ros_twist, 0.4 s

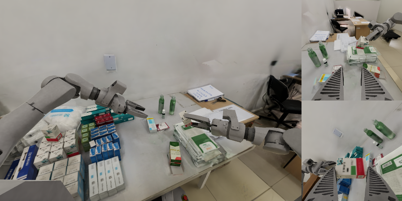R 268 -189 199, 55 82 -18, 37 -42 -83, 94. L 282 51 234, 22 -82 -53, -97 -25 0, 54. Base. Camera -237 25 613, 86 -2 -51, -1 -100 2

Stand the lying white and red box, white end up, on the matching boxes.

right_twist: {linear: {x: -0.006, y: 0.242, z: -0.046}, angular: {x: 0.71, y: 0.57, z: 0.04}}
right_gripper: {position: 0.090}
left_twist: {linear: {x: -0.043, y: -0.003, z: -0.046}, angular: {x: -0.01, y: -0.01, z: -0.09}}
left_gripper: {position: 0.080}
cmd_vel: {linear: {x: 0.000, y: 0.000}, angular: {z: 0.000}}
